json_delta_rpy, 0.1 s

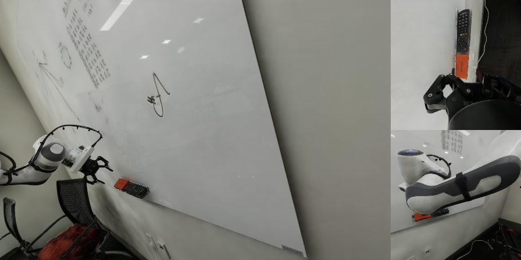R 771 220 308, 36 -38 -86, -72 47 -51, 68. Camera -32 -513 609, 95 23 -23, 15 -93 -33

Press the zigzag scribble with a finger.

{"arm": {"grip": 0.78}}
